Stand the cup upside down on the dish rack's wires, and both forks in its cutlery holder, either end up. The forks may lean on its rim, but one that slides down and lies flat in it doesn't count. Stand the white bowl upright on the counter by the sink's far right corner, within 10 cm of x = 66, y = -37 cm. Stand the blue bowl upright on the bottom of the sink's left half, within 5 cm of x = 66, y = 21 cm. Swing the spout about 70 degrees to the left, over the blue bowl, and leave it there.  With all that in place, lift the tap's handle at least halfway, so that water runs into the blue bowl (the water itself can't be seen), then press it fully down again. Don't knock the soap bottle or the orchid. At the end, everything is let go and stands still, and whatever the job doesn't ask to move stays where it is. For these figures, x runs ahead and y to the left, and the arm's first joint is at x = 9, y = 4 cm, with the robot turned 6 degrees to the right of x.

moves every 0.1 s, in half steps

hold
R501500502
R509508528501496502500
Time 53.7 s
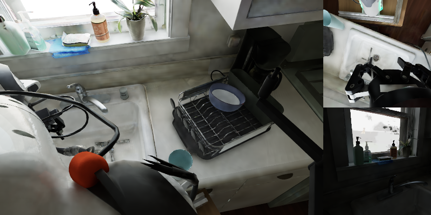C552 R412644324514599493416509447088e484552245

R518514553501494504500
R527520578502490506500
R536524594502488506500
R538526602503486505500
R536526601503486505500
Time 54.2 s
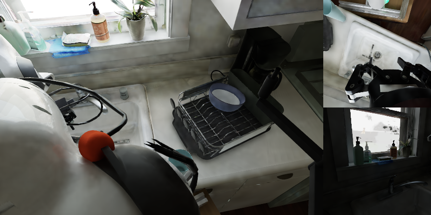C552 R416648337511599495418506443088e482551250

R533524601504486507500
R531520602504484507500
R532518603503484505500
R531518604503484505500
R529522605503486505500
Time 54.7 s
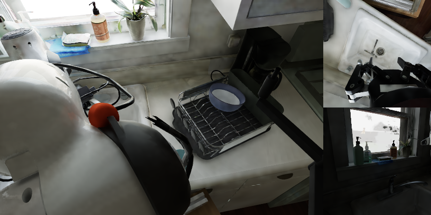C552 R423653352506600497423503436088e479550258

R529524605503486505500
R531528604503486505500
R531530604503486505500
R528532601502488503500
R526530593502488503500
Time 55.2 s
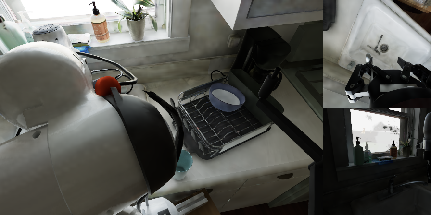C552 R428659368502600499427501432088e476550269

R520524578501490502500
R516518568501490502500
R514514558501492502500
R511510550502494503500
R509506542502494503500
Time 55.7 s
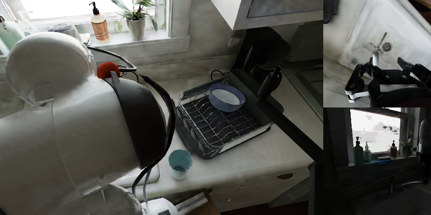C552 R431663377501600499430500429088e474552276

R508504538
R506504534
R506504534
R504502531
R505502530502496503500
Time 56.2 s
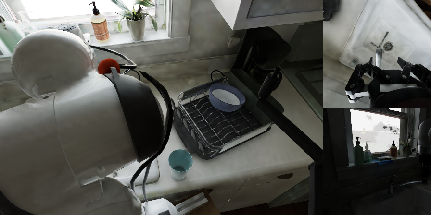C552 R432665380501600499431500428088e473552279

R505502530
R506502527
R504500524
R502498521
R500496519
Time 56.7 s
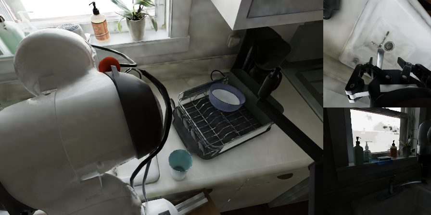C552 R432666381501600499431500427088e473552280

R499496517
R501496516
R500496514
R499498510
R499500506
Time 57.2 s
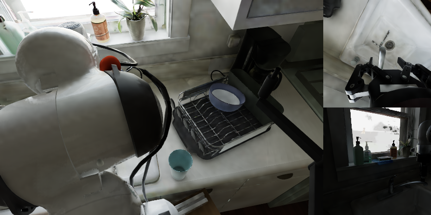C552 R433665384500600500432500427088e472553281

hold
hold
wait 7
R498514497
R498530497
R496558493500502500500
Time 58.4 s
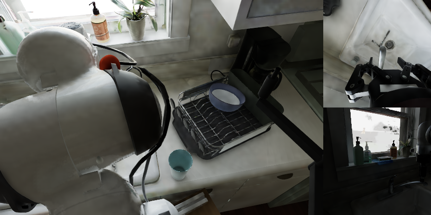C552 R432666384500600500432500427088e472553282

R495582489499504498500
R486576478499514498500
R473562470499522498500
R460534464500530500500
R452516460502534499500
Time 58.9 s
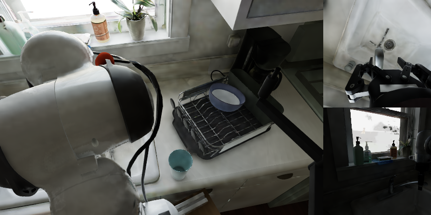C552 R428678382500600499426499433088e469554287

R439504454502542499500
R431502450502548499500
R422500451502554499500
R416500453502556499500
R414500461502558499500
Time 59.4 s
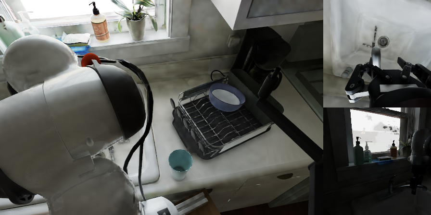C552 R413678375499600500409499458088e467555286

R412500469501558497500
R410502480499558498500
R408504491499558498500
R406506502498558497500
R405506508498558497500
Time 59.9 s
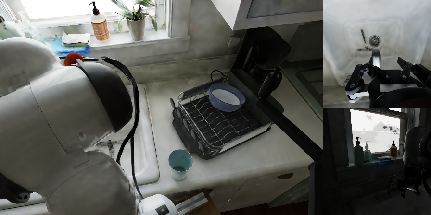C552 R396677371498600501400498491088e462556288

R405506515497558495500
R406506521497558495500
R413506529497556492500
R424508531497550492500
R442508529497542492500
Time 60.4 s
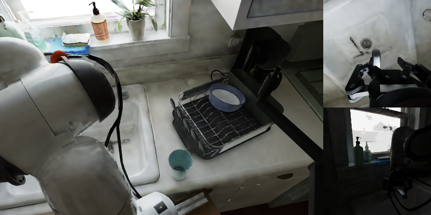C552 R379677375496600500403496524088e455561294

R456508527499534491500
R466506525499530491500
R474504522499526491500
R483504518501520490500
R488504515501516490500
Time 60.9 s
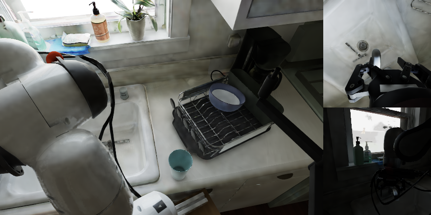C552 R371678378496600500408496539088e450565299

R490504514501514490500
R492502513501514490500
R496502512501512490500
R496502512501512490500
R494502513501512490500
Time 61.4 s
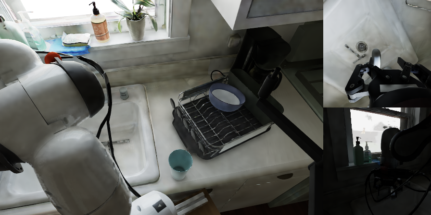C552 R369678380496600499411497545088e448567300

R497504509501510490500
R502504506501508490500
R505504504501506490500
R508502502501504490500
R508502502502504492500
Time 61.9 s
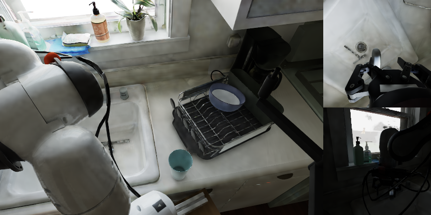C552 R368678381497600499412497547088e447568301

R507502500502504492500
R506502498502504492500
R504502499501502494500
hold
hold
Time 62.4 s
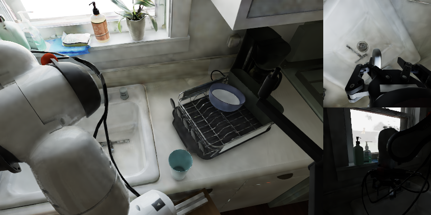C552 R368678381500600500412500548088e446568301

hold
hold
hold
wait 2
R504468495
R509436492
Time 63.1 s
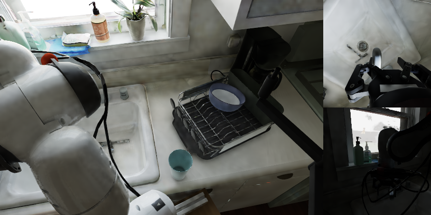C552 R369677381501600500413500549088e447567300

R521402488500500500500
R532376483500502500500
R556390475501508494500
R577414471502514492500
R593452467502520489494
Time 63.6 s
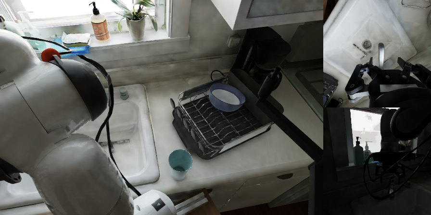C552 R375659380504600501415503552087e452562295

R603482463503524486494
R609498459504524485493
R610502456504524485500
R611500453504524485495
R611496453504526485500
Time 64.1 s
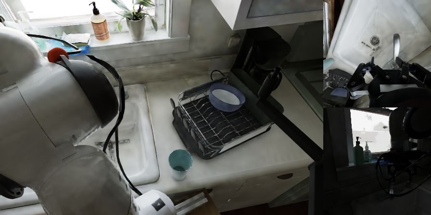C552 R392658377515599501425511565077e458557289

R611494453503526486495
R611494453503524486500
R609496454504524488500
R609496454506524487500
R609498454506524487495
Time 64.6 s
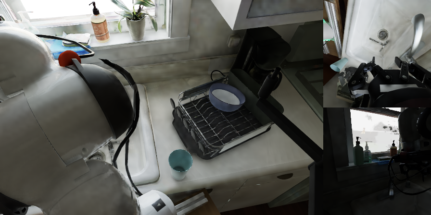C552 R411657372526597500438517577072e464554282

R609498454506524487495
R606500454506524487493
R606500454504524488500
R604502455504524488495
R604504455504524488500
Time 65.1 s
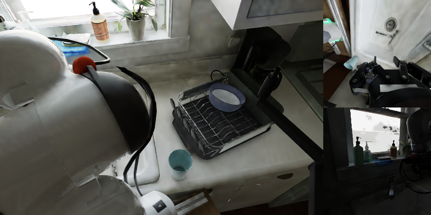C552 R429656368536593497454521586063e470552277

R604506455506524487500
R603506453506524487500
R601508453504522488500
R601508453504522488500
R601510453504522488494
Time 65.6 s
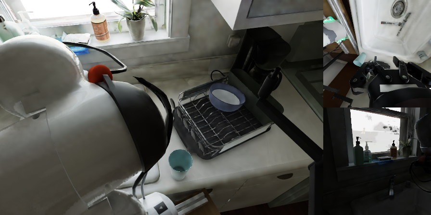C552 R447657363546589493470523593061e475551272

R601510453505522489494
R601512453505522489495
R598514452507522488500
R598514452506522487500
R597516450504522488500
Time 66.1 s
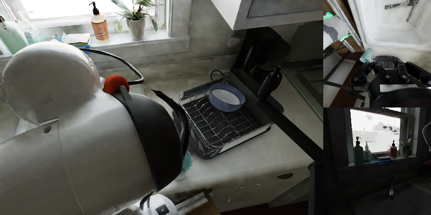C552 R465658358554584487488522597055e478550269

R595518452504522488500
R595518452505522489500
R595518452505522489495
R595518452505522489495
R592518451505522489495
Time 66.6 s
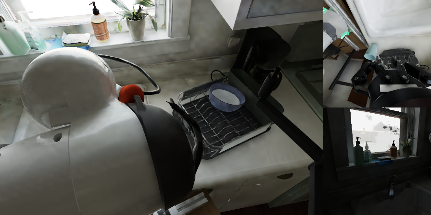C552 R483661352559578480506520598050e480550266

R592520451505522489500
R591520452505522489500
R591520452505522489500
R586520453503520491500
R577518456503518491500
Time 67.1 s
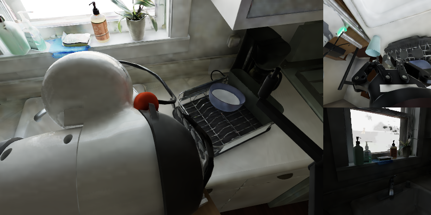C552 R501663347563572473523516596048e482550266

R560516460503514493500
R548516464502510496500
R538514467502508496500
R533514471502508499500
R524514475
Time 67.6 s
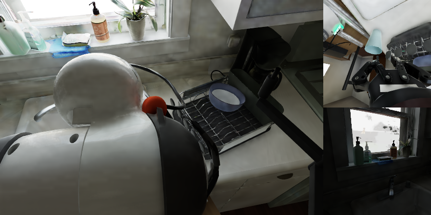C552 R510664344565569469531513594048e483550266

R521514477501504502500
R518514476500502500500
R518514476500502500500
R514514478
R514514478501502502495
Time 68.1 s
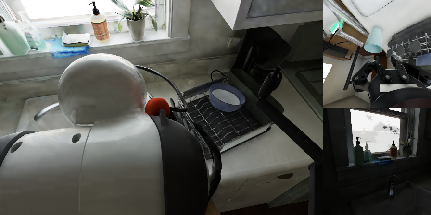C552 R513664343566568467534512593047e483550266

R514516478501504502495
R511516481
R507514481
R502514484
R500514486
R500514486
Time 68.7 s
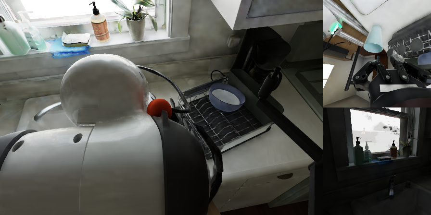C552 R515664342565568466536511593043e483550266

R500514486
R498514487
R497510492
R496506498
hold
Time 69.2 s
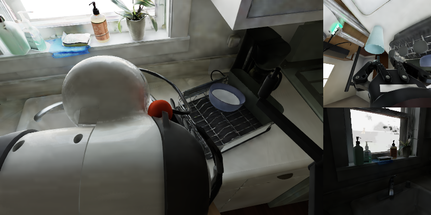C552 R515666340565568466536512593043e483550265

hold
R497496499
hold
hold
hold
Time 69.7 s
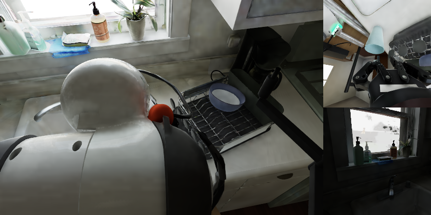C552 R515666340565569467535511593043e483550264

hold
hold
hold
R500504500
R502506499
R509528492
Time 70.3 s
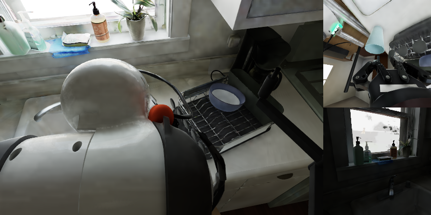C552 R515666340564569467535512593043e483550264

R514546488
R517550486
R521548488
R523542492
R524538496
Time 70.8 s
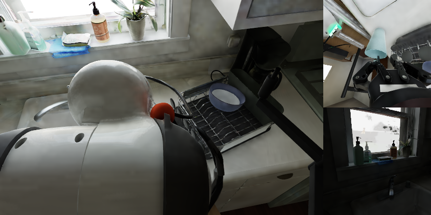C552 R517673337563570467534514593043e483550266

R519530500
R517524501
R516522502
R517522501
R516520502
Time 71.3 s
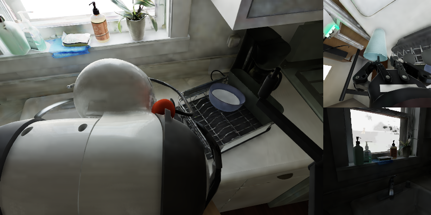C552 R519677336563570467534514593043e483550268

R516520499
R516520502
R513516501
R511512502
R509508503
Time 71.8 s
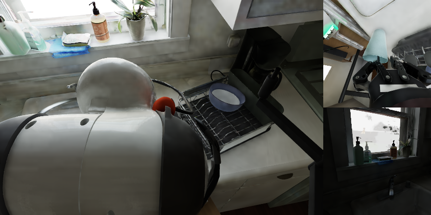C552 R520679336563570467534514593043e483550269

R511506505
R511506505
R508506504
R504504502
hold
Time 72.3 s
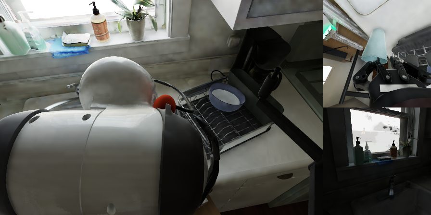C552 R521680336564569467535512593043e483551271

R498498504
R498496504
R498496504
R498496504
R499496503
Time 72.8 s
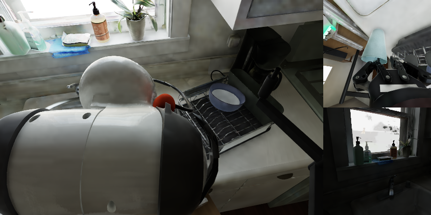C552 R521680336564569467535512593043e483551271

R501496502
hold
hold
R502498499497498499460
R502498499497498499460
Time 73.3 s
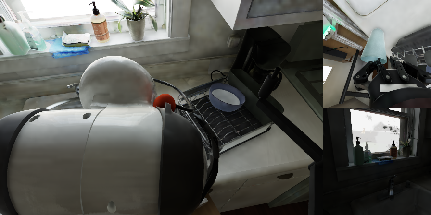C552 R521680336564569467535512593034e483551271

R502498499497498499460
R501498497497500499470
R501498497497500499481
R501500497498500501491
R499500498498500501493
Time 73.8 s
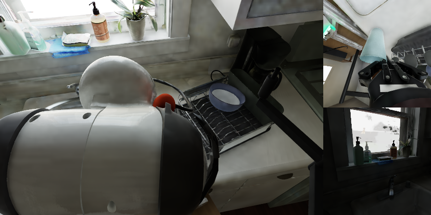C552 R521680336565569467535512593007e483551271

R500500500498500501493
R500492500498498501493
R500482500
R492474520503492508493
R481466537505488516493
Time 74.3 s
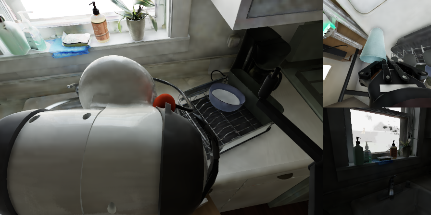C552 R521678338565569468533513594007e483551271

R468468560507484522493
R456474572510480527493
R449482582511478531493
R445488584512478533493
R446490586512478533493
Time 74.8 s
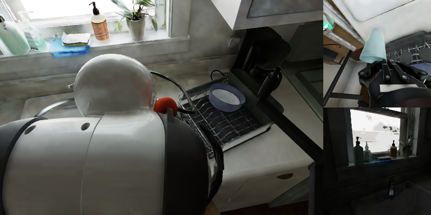C552 R514674351558579479518513598007e483550268

R448490587512478533493
R450490588511478531493
R450492591509478532493
R451496592509478532493
R455500595508478531493
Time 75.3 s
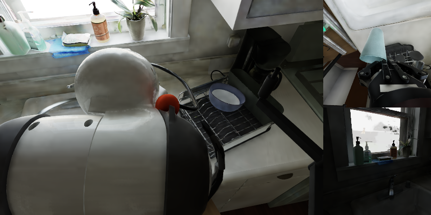C552 R506671367545589492500509600007e484551270

R460506599508480531493
R462510602508480531493
R466512604508480531493
R467514606507480529493
R470514606507480529493
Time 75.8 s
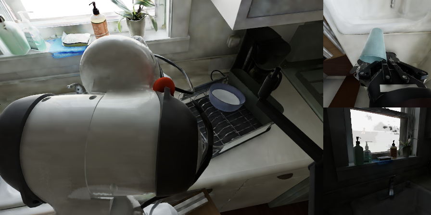C552 R499672384528596501485503599007e482552278

R471514608509480528493
R471514608509480528493
R472514610508480526493
R475514610509480528493
R479514613509480528493
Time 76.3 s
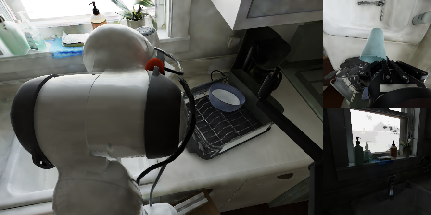C552 R493674401509599507471496595007e479555290

R490518612508480531493
R498522614508478533493
R512530609508476538493
R522536605506474542493
R530538603504472545493
